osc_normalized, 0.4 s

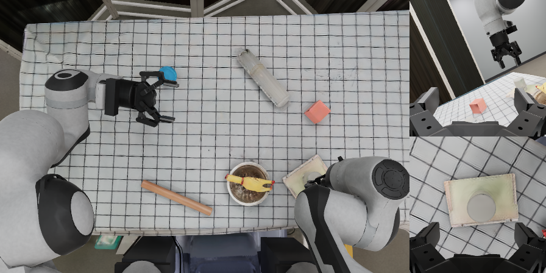R 338 -276 137, -1 -3 -100, -46 89 -2, 85. L 530 143 208, -20 -97 11, -90 14 -40, 85. Camera 359 60 1004, 10 0 -99, 1 -100 0

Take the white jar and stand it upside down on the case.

[-0.002, 0.004, -0.005, 0.003, 0.003, -0.001, -1.00, 0.000, 0.000, 0.000, 0.000, 0.000, 0.000, -1.00]
